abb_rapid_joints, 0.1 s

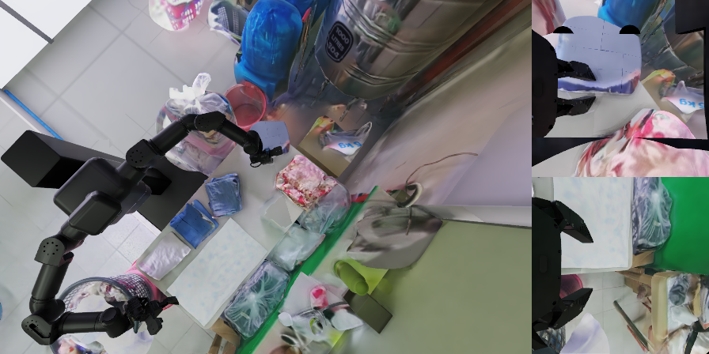R joints -82 -72 87 -109 -124 36 -53, 525 -342 145, 51 -9 -86, -4 -100 8, 107. L joints -84 83 -106 -71 145 32 55, 373 676 19, -2 32 -95, 81 -54 -20, 41. Camera 534 429 1438, -6 9 -99, 77 64 1
T_ROB_R: MoveAbsJ [-81.8,-72.2,87.4,-108.6,-123.9,35.9,-53.2], vmax, fine, tool0;
T_ROB_R: g_MoveTo 107.0;
T_ROB_L: MoveAbsJ [-84.1,82.8,-106.2,-70.7,144.8,32.0,55.5], vmax, fine, tool0;
T_ROB_L: g_MoveTo 40.7;

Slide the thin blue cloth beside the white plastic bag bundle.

T_ROB_L: MoveAbsJ [-83.9,82.8,-106.3,-70.8,144.7,32.0,55.3], vmax, fine, tool0;
T_ROB_L: g_MoveTo 38.7;
